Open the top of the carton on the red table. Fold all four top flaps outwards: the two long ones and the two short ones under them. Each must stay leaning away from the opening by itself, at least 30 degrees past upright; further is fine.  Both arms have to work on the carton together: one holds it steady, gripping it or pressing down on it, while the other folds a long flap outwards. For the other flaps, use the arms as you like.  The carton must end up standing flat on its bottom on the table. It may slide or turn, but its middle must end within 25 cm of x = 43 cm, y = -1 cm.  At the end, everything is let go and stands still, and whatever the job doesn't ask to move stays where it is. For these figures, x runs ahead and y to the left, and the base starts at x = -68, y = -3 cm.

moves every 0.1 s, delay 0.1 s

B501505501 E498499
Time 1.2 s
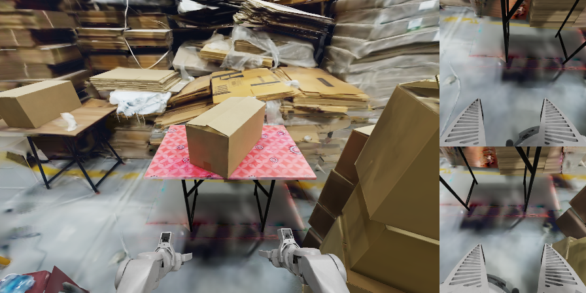C535 R560716350497586551600502503120e555612231 L452717346501587550600498501119e441612228 E500533

B503509500
B504514500
B505518500
B506520500
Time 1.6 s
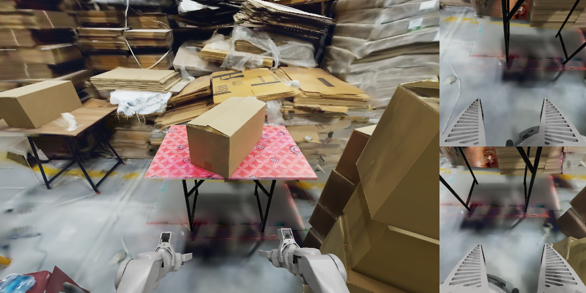C535 R560716350497586551600502503120e554612231 L451717346501587550600498501119e440612228 E500533

B507520500
B507520500
B508520500
B508520500
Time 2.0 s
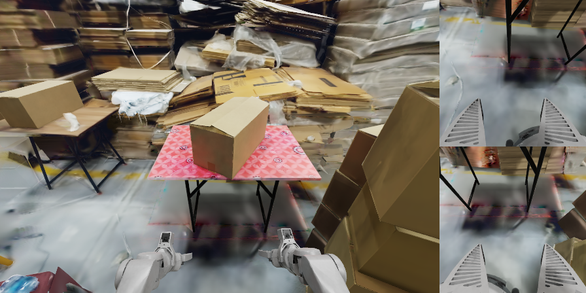C534 R559713353496586551600502503120e553609234 L450714349501587550600498502119e439609231 E500533

B508520500
B508520500
B507521500
B507521500
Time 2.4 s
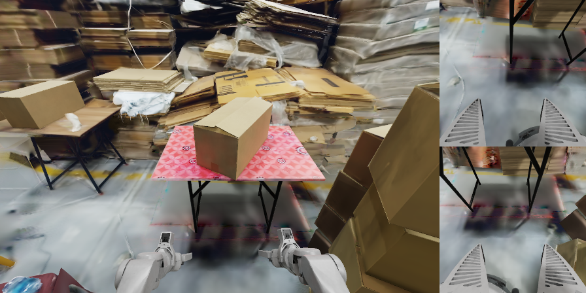C534 R560711353497586551600502501120e553607234 L451712351502587550600498500119e439607233 E500533

B507521500
B507520500
B506516500
B505511500
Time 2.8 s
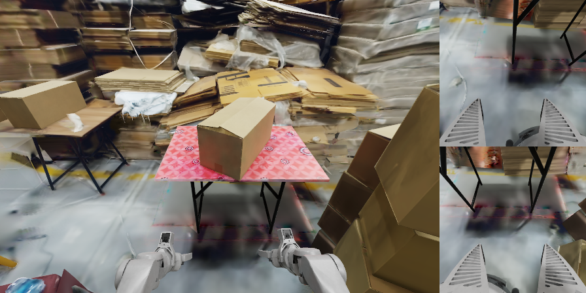C533 R555709353497586551600502502120e548605234 L446710350502587550600498500119e434605232 E500533

B503506500
hold
hold
hold
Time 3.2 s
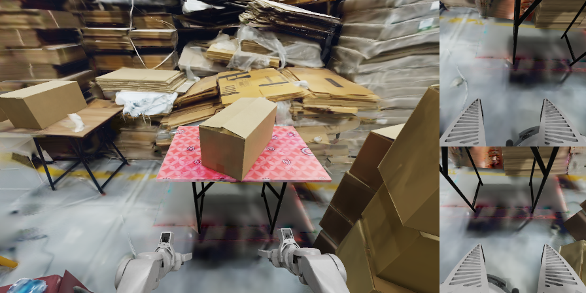C534 R559713353497586551600502503120e554610234 L450715349501587550600498501119e439610231 E500533

hold
R487502512501495502460 L511491508502508508460
R474504525503491504460 L523481517505516516460
R472502531504489504460 L526473521507518519462
R474501529504489504460 L524472521508517520485
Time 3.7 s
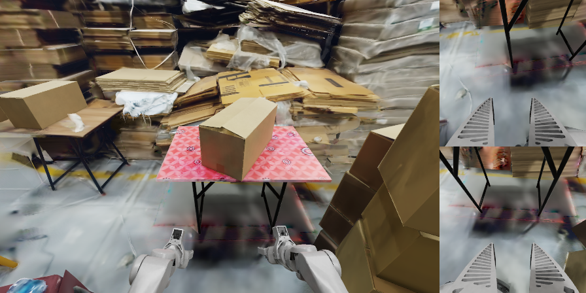C534 R551715359488584552599506513066e556610239 L459708354495583555597516483067e439610234 E500533

R476500528504490504460 L526471520510517519494
R477500527503491504460 L527470518511517518500
R477498527503491504474 L527470517512517517500
R476496527503491504500 L528471517513518517500
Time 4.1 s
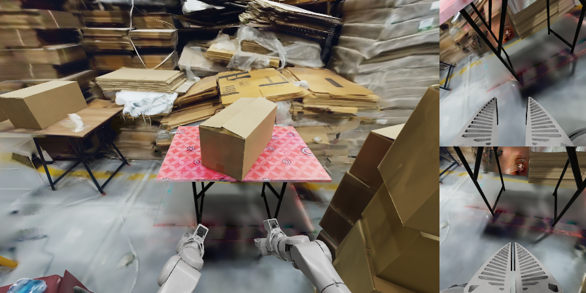C534 R541716369475581553596511527000e559610249 L472697361490572568582545465059e437610238 E500533

R476493526502492505500 L526474515514518516500
R475491526502493505500 L525477512514518516500
R475488525502493505500 L523478510515518515500
R475486523502493505500 L521479510515518514500
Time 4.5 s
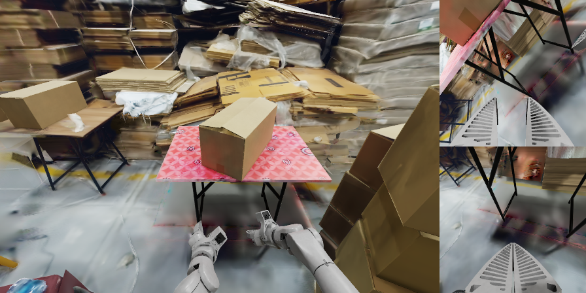C534 R530714378464578551591517537000e560609259 L484686367496554584558569458059e433609242 E500533

R477484522501493505500 L519481508516518513500
R478483521500493506500 L518481507516519512500
R479481520500494505500 L517482504516520510500
R480479519500494505500 L516481503517520509500
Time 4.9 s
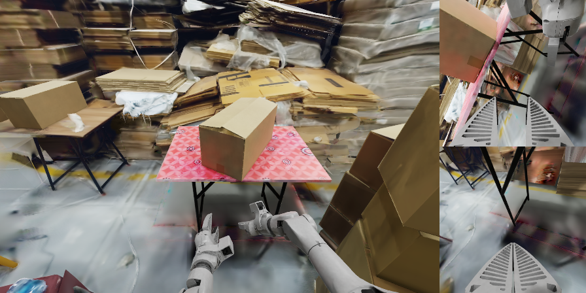C534 R522709385455576548586523545000e560606268 L492678369510537592537585462059e426607245 E500533

R479477516499493505500 L513481500516521508500
R481475515499493504500 L511480499516522507500
R482472514498494504500 L507478498515523506500
R482470512497493504500 L504478496514523505500
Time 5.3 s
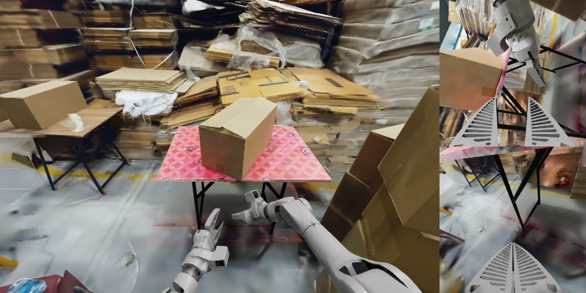C534 R513698391445573541579530553000e560601279 L499668369540515590516596477059e414600252 E500533

R481466511497492504500 L500473496514524504500
R482462510497492504500 L498471495513524503500
R481457508496491503500 L495466496511525503500
R480454506496490502500 L495463495510526504500
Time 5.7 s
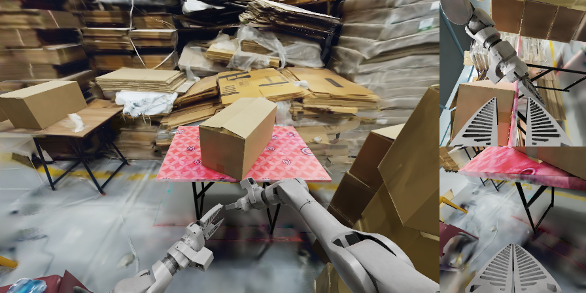C534 R505686393438572531572537560000e560596288 L501657366565503576507599490059e405591261 E500533

R479446505496489500500 L494456495510526504500
R479441504497489499500 L495452495508526504500
R479434505498488499500 L496448495507524505500
R479431504499488498500 L498445496506523505500
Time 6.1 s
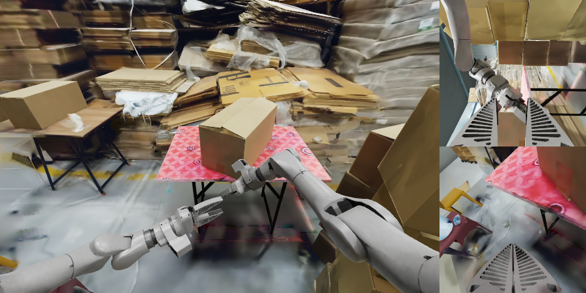C534 R496665393433573516561541568000e559586300 L500640362589500546500600500059e398578274 E500533

R482428505501488496500 L501445495505521505500
R482427505503488495500 L501444498505519505500
R484425507506489495500 L503445497505517506500
R485425507507489496500 L505446497505515506500
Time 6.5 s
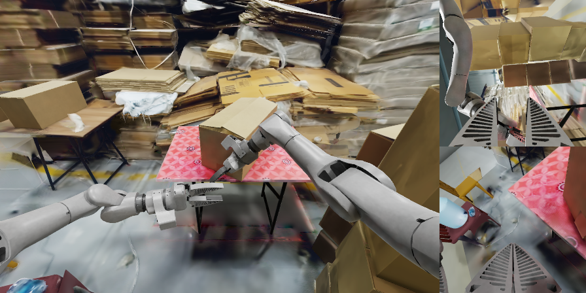C534 R488638393436576505550537578000e558572310 L501619359598505518494600508059e395564285 E500533

R487426506509489495500e510458522 L507447494505514507500
R489425506511489494500e512455521 L509447493505512507500
R495423509515488492500 L510448489504511508500
R492423502516486491500 L511452484504510510500
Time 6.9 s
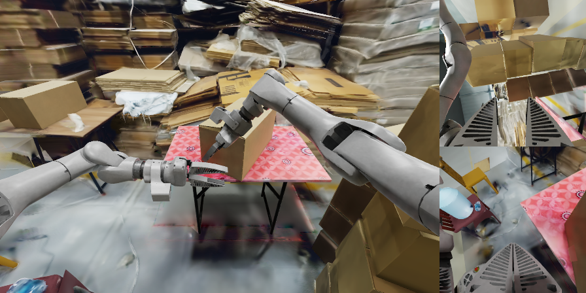C534 R482606394442581505536520591000e561555319 L505597355599516498484598515059e394549291 E500533

R493427498518486490500 L510454478503508512500
R494431496520486489500 L509457474502505513500e489453496
R495440493519487491500e520457506 L503462471501503514500e485448488
R496445491518489493500e523460503 L497457476502500513500
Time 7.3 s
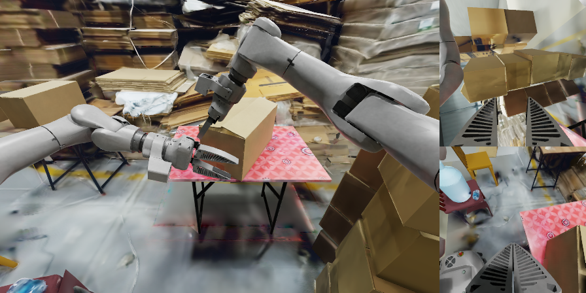C534 R478581390452586515517493598000e565540322 L509580344594533490469594516059e390534290 E500533

R501446494520491494500 L491457470500499512500
R500452488520491494500 L487457464498498512500
R502474493512495496500 L490473480500498507500
R502492498504499499500e507492499 L495490497502499502500
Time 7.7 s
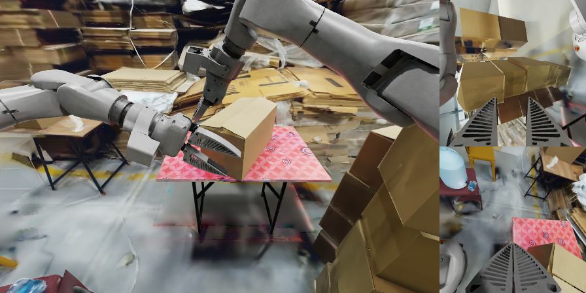C534 R478563386455584530504468595000e572530323 L506565332588546490456589514059e386521282 E500533

R502501502
R501500502
hold
R501502501
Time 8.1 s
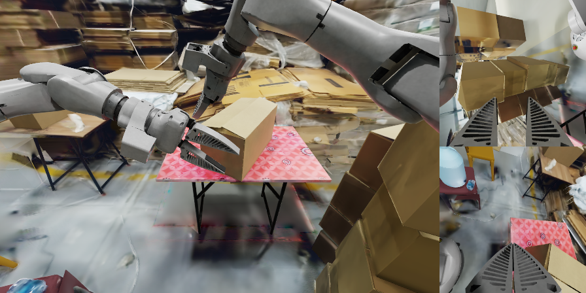C534 R479563387455584531505467594000e573529323 L506565332588546490456589513059e385519281 E500533

R501502501
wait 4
B507503498
B511505496
B516507495
B519508495
B521508494
B521508494
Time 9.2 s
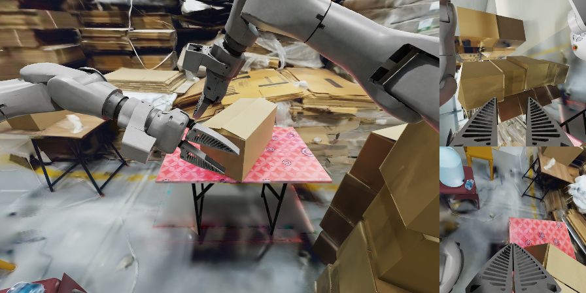C533 R479562386455584531505468594000e574528322 L507565331588546490456589513059e386519279 E500533

B521508494
B521508494
B521508494
B521509494
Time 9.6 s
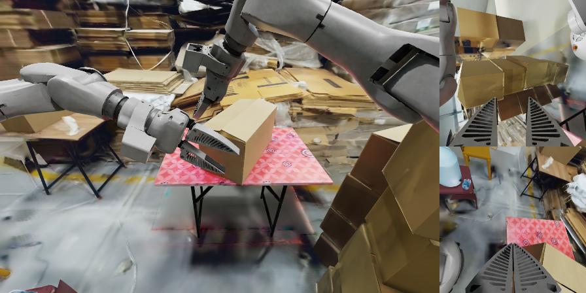C534 R484562388455584531506468594000e577528323 L510564333588546489456589514059e389518282 E500533

B521509494
B520509494
B520508494
B520508494
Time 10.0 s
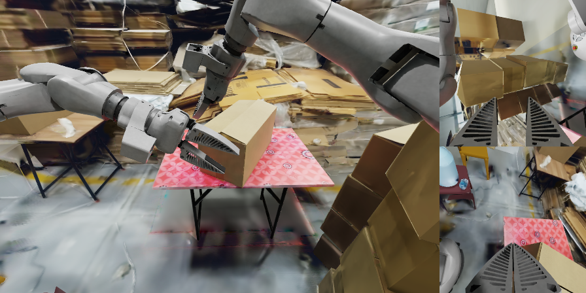C533 R476563387455584531505468594000e571529322 L503565332588546490456589514059e382519281 E500533

B521508494
B521508494
B521509494
B521509493
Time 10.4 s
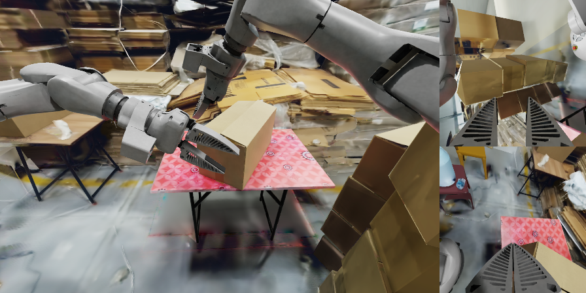C534 R478565386455584531505468594000e572531321 L505568331588546490456589514059e384521280 E500533

B521509494
B521508494
B521508494
B520508494
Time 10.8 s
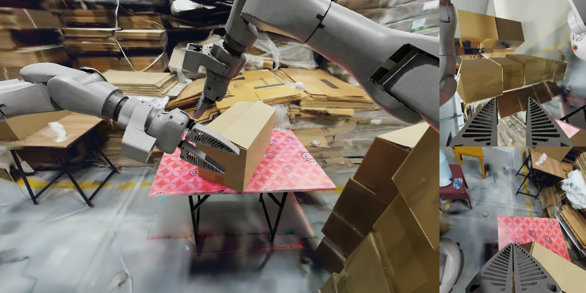C533 R479562389455584531504468594000e574528324 L506564333588546490456589513059e386518281 E500533

B520508493
B520509494
B521509494
B521509494
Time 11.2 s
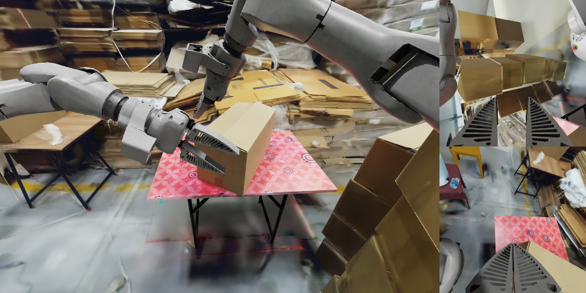C535 R483565391456584532507468594000e576531324 L509567335588546488456589514059e387521286 E500533

B521509494
B521508494
B521508494
B521508493
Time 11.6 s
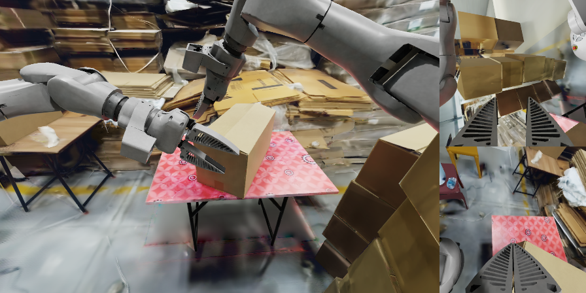C533 R482559390455584532506468594000e576525324 L509562334588546489456589514059e388515284 E500533

B520508494
B520508494
B520509494
B520509494
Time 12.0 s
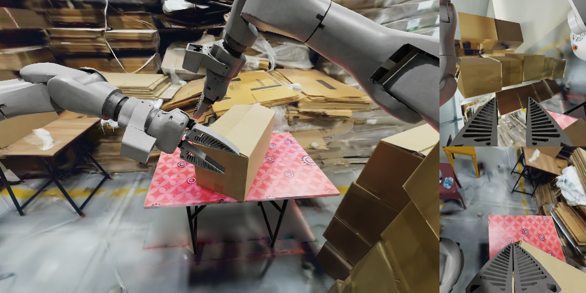C533 R476557387455584532506468594000e569523321 L502560331588546489456589514059e381513281 E500533

B521509494
B521509494
B521508493
B521508493
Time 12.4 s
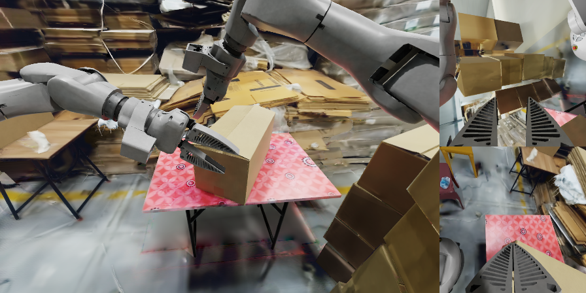C534 R478563387455584531505468594000e572529322 L505565332588546489456589514059e384519281 E500533

B521508494
B521508494
B521509494
B520509494
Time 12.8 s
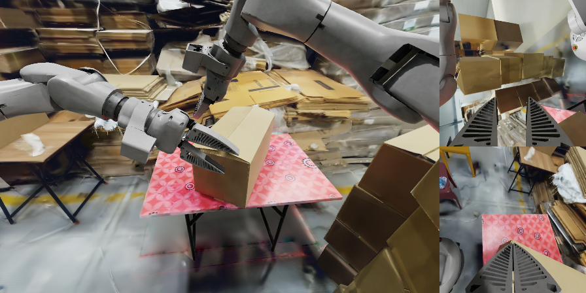C534 R478563387455584532506468594000e571529321 L504566331588546489456589514059e383520281 E500533

B520509494
B520509494
B520508494
B521508494
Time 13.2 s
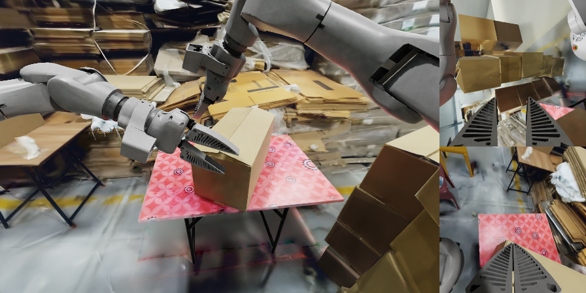C534 R479563388455584531505468594000e574529323 L506565333588546490456589513059e386519281 E500533

B521508494
B521509494
B521509494
B521509493
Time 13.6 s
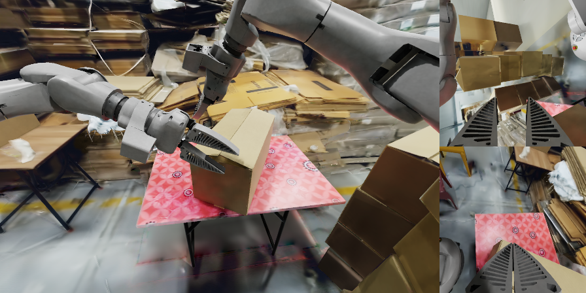C534 R480562386455584531506468594000e574528321 L507565331588546489456589514059e385518280 E500533

B520509493
B520509494
B520508494
B520508494
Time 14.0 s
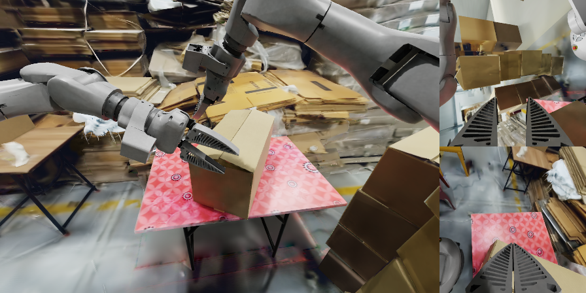C534 R479567390455584532506468594000e573533325 L506570335588546489456589514059e385523285 E500533

B521508494
B521509494
B521509494
B521509494
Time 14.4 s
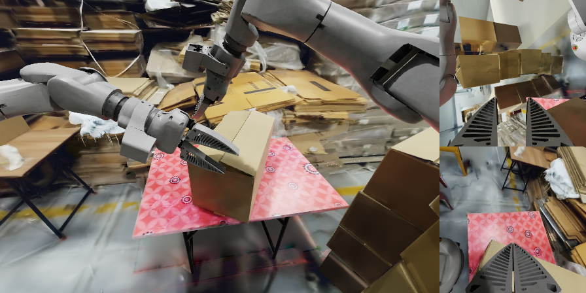C533 R479561389455584531506468594000e573527323 L506564333588546489456589514059e385517282 E500533

B520509494
B520508494
B520508494
B520508494
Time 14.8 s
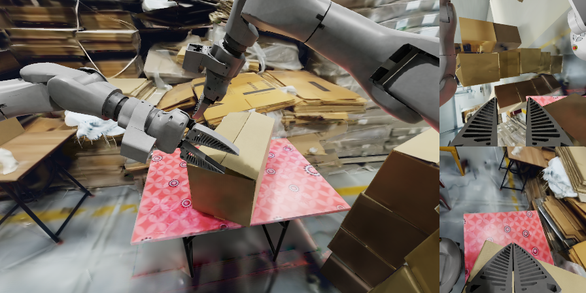C533 R479561389456584532507468594000e572527323 L505563334588546488456589514059e383517284 E500533

B521509494
B521509493
B521509493
B521509494
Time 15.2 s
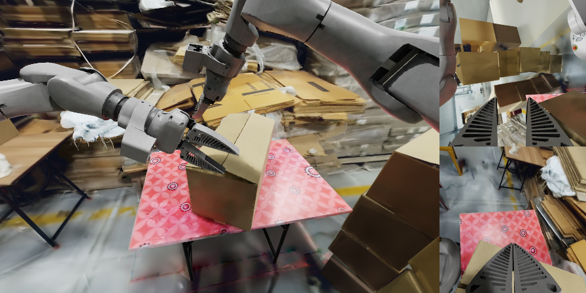C533 R479559388455584531505468594000e574525323 L506562332588546490456589514059e385515281 E500533

B520509494
B520509494
B520509494
B520508494
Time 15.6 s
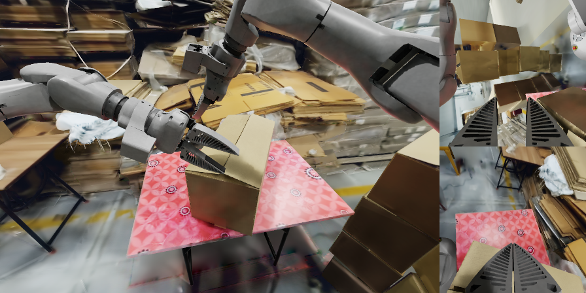C534 R478562385455584532506468594000e572528319 L505565329588546489456589514059e383518280 E500533

B521508494
B521508494
B521509494
B521509494
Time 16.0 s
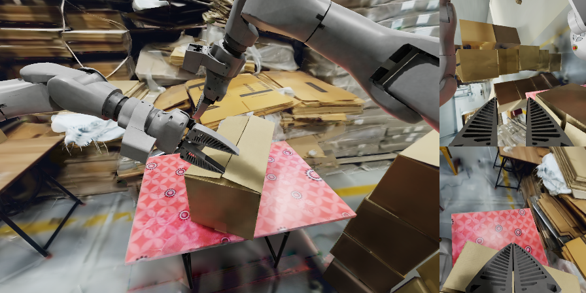C534 R478562387455584531505468594000e573528323 L506565332588546490455589513059e385519280 E500533

B520509494
B520509494
B520509494
B520509494
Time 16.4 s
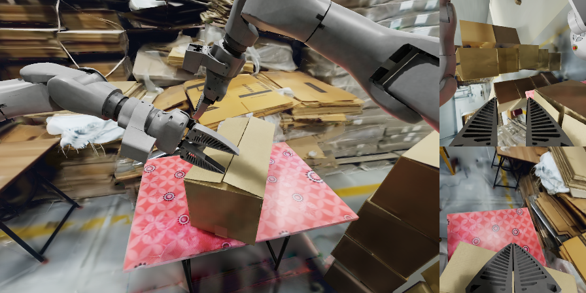C534 R482562388455584532506468594000e576528323 L509565333588546489456589514059e388519283 E500533

B521508494
B521508494
B521508493
B520509494
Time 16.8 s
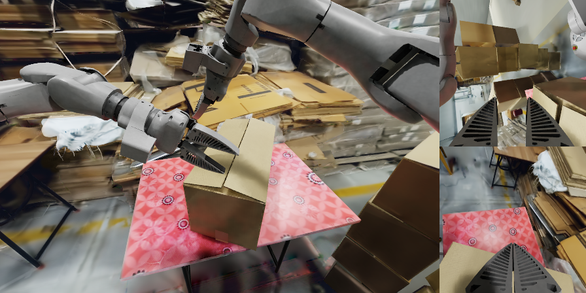C534 R479561389456584532506468594000e573527323 L506564333588546489456589514059e384517284 E500533

B520509494
B520509494
B520509494
B520509494
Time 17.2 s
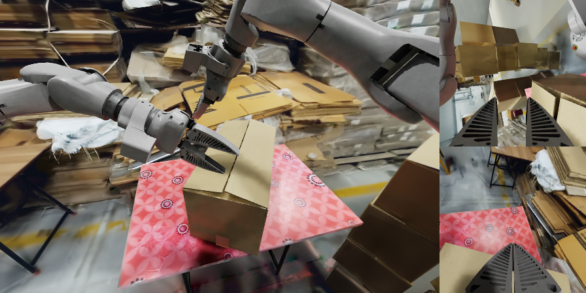C533 R477558384455584531506468594000e571524319 L504561329588546489456589514059e382515278 E500533

B521509494
B521509494
B521508494
B521508493
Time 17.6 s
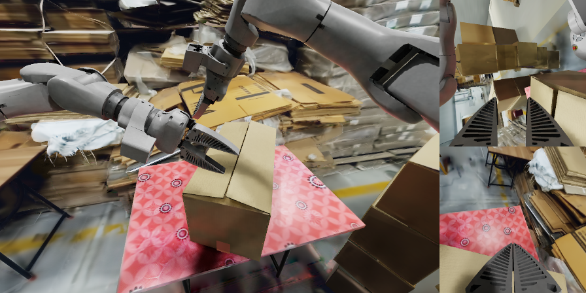C533 R477563389455584531505468594000e572529324 L505566334588546490456589514059e384519282 E500533

B520508493
B520509494
B520509494
B520509494
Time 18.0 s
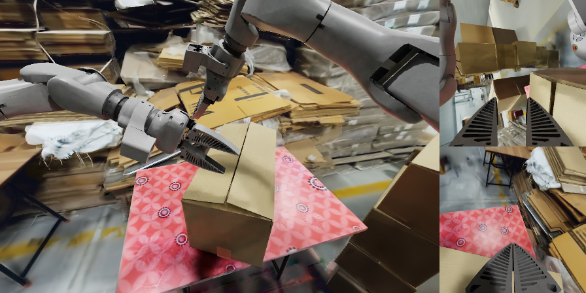C534 R480560388455584531505468594000e574526322 L507563332588546490456589514059e386516281 E500533

B520509494
B520509494
B520509494
B520509494
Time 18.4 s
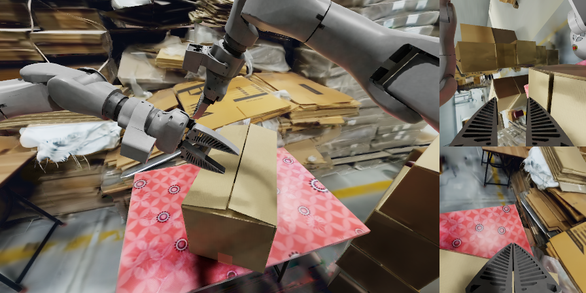C533 R477562389455584531505468594000e571528324 L504564334588546490456589514059e383518283 E500533

B521509494
B521509494
B521509494
B521509493
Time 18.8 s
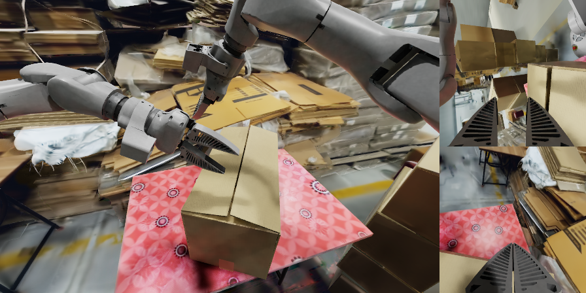C534 R483560388455584532506468594000e577526322 L510562332588546489456589514059e388516282 E500533

B520508493
B520508494
B520508494
B515507496
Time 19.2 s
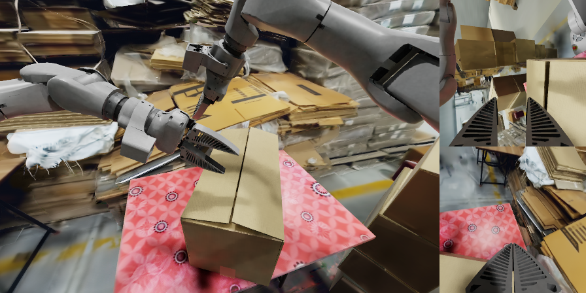C533 R478562390455584531505468594000e573528325 L505565335588546490456589513059e385518283 E500533

B511505497
B507504498
hold
hold
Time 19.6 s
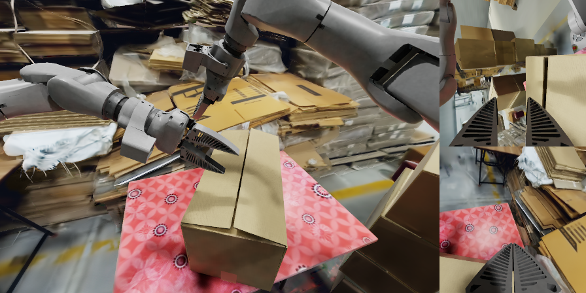C534 R480562385455584531505468594000e574528320 L507565330588546490456589514059e386518279 E500533

hold
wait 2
R515515503498499501500 L500511500498500501500
R530530506496499503500 L500522499496500502500
R539537502494501504500 L498531498495499503500
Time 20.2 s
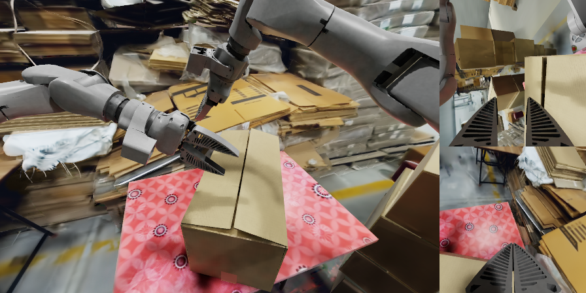C534 R483565386454584530505469595000e578530319 L507567329588546489455588512059e386519279 E500533

R541538497492503503500e540516487 L496533498495499503500
R542536492490504503500e538508486 L499524496495499502500
R544529492490506503500 L502514495496500500500
R533529491490506502500 L507507495497500499500
